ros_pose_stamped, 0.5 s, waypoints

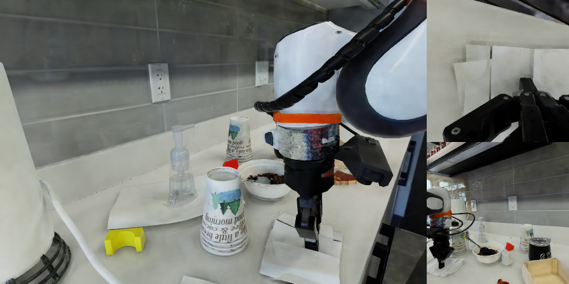R 247 194 16, -11 -5 -99, -42 91 0, 0. Camera 72 536 320, 75 -58 -31, -62 -79 -3
pose: {position: {x: 0.2469, y: 0.1941, z: 0.0160}, orientation: {x: 0.214, y: -0.975, z: 0.014, w: 0.058}}
gripper: {position: 0.0000}

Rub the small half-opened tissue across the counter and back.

pose: {position: {x: 0.2427, y: 0.2171, z: 0.0057}, orientation: {x: 0.208, y: -0.976, z: 0.011, w: 0.068}}
